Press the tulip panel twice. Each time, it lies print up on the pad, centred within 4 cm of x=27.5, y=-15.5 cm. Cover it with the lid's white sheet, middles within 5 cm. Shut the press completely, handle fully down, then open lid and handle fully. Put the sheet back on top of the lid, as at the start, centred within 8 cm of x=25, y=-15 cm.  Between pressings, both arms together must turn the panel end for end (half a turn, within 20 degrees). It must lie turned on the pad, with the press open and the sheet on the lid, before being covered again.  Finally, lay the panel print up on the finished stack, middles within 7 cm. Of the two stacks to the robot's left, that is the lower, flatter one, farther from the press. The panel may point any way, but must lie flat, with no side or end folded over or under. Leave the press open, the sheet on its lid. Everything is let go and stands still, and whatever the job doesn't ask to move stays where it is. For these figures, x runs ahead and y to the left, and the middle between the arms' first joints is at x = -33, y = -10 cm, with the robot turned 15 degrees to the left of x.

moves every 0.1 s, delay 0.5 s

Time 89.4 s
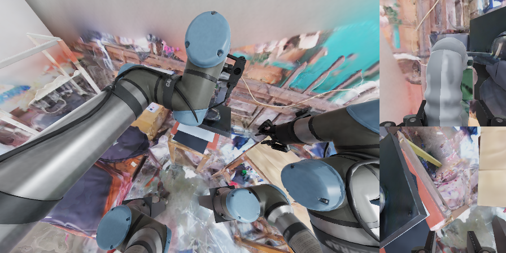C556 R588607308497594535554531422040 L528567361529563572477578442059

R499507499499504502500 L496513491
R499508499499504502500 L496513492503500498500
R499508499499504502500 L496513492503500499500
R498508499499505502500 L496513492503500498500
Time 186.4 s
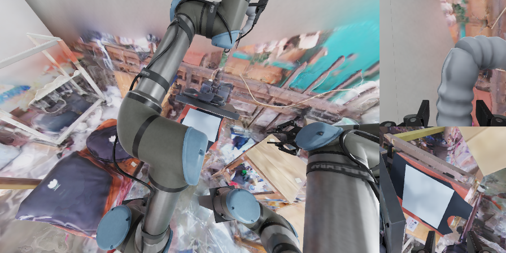C556 R597604307461583541496542410040 L556521427536533587488594469058

R499504500 L493503485494501503500
R499503500 L495502490496500502500
R499503499499501500500 L496502490496500501500
R499503499 L495504489496500501500
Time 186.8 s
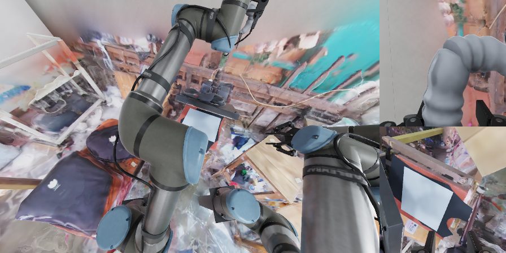C556 R596606307462583541494542409040 L556525427535535587487594467058

R499504499499502499500 L494505485494500502500
R499504500 L495505486495500503500
R499504500 L494505487494500503500
R498504500 L494505486494500502500
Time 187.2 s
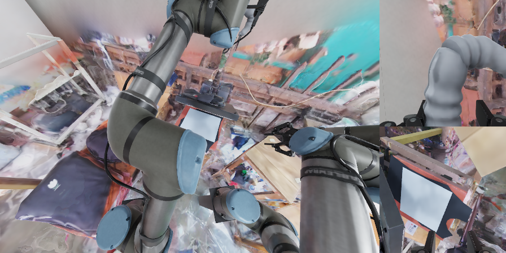C556 R596608307463584540493541409040 L554525423534542584484591462058

R498504500499501500500 L494505485494501502500
R499504500 L495505487495500502500
R499504500 L495505487495500503500
R499504499499501500500 L494505487494500502500
